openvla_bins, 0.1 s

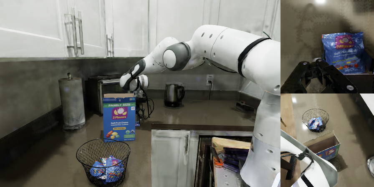R -40 200 1073, 0 100 2, -100 0 1, 65. Camera 447, 0 -97 -23

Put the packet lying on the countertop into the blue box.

129 111 127 131 129 128 72
